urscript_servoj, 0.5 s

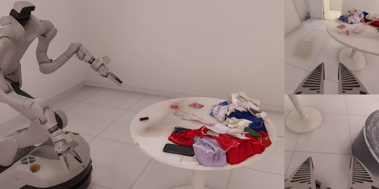R joints -68 0 0 -102 -1 -54 -1, 431 -240 -203, 50 -2 -86, 0 -100 3, 119. L joints 75 4 -28 -153 -33 79 17, 442 396 117, 74 20 -64, 27 -96 0, 45. Base. Camera 1355 -1632 836, -32 88 -34, 94 34 0
servoj([-1.1854, -0.0072, -0.0023, -1.7793, -0.0157, -0.9372, -0.0092]) # right
rq_move(3) # right
servoj([1.3139, 0.0617, -0.4825, -2.6739, -0.5841, 1.3850, 0.2990]) # left
rq_move(159) # left
set_base([0.000, 0.000, 0.0000])

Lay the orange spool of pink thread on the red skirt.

servoj([1.3140, 0.0634, -0.4841, -2.6728, -0.5895, 1.3854, 0.3031]) # left
rq_move(160) # left
set_base([0.013, 0.000, -0.0274])
